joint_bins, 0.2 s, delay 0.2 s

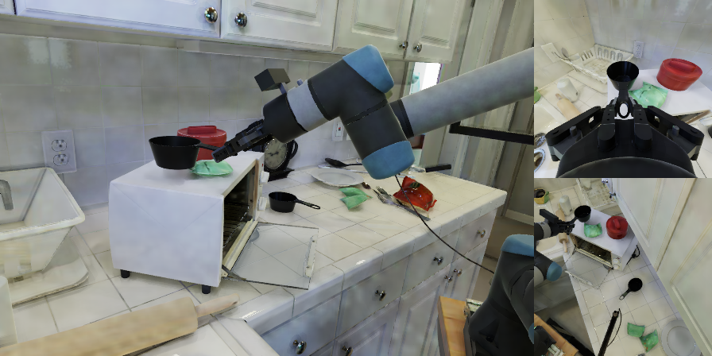R joints -173 -94 121 -174 -92 1, 560 198 276, 82 7 -57, 9 -100 0, 21. Camera 242 752 440, 37 -88 -31, -91 -41 7

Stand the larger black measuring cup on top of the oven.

128 130 130 124 128 128 1
